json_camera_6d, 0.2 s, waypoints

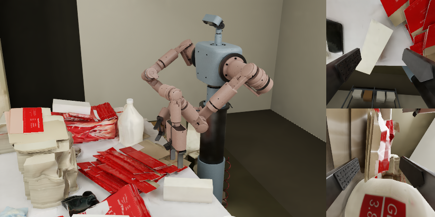R -40 155 2028, -33 55 -76, -9 -82 -56, 82. L 62 247 1540, 2 94 33, -34 -30 89, 82. Camera 941, 0 -94 -34
{"right": {"position": [-0.040, 0.155, 2.028], "rotation": [0.941, 0.118, -0.319, -0.086, -0.823, -0.561], "gripper": 0.082}, "left": {"position": [0.062, 0.247, 1.540], "rotation": [-0.938, 0.134, -0.318, -0.344, -0.300, 0.890], "gripper": 0.082}}

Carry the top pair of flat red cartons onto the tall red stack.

{"right": {"position": [-0.041, 0.159, 2.025], "rotation": [0.941, 0.120, -0.318, -0.085, -0.823, -0.561], "gripper": 0.082}, "left": {"position": [0.065, 0.248, 1.541], "rotation": [-0.938, 0.135, -0.320, -0.346, -0.298, 0.889], "gripper": 0.082}}
